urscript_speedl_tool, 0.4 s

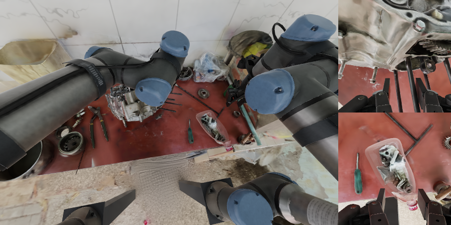R 315 436 277, 0 100 -1, 100 0 3, 46. L -2 501 321, -11 99 8, 58 1 81, 36. Camera 697, 7 89 46, 100 -8 0

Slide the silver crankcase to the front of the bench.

speedl(in_tool([0.000, 0.000, 0.000, 0.00, 0.00, 0.00]), a=5) # right
rq_move(121) # right
speedl(in_tool([-0.015, -0.025, -0.004, -0.02, 0.00, 0.11]), a=5) # left
rq_move(149) # left
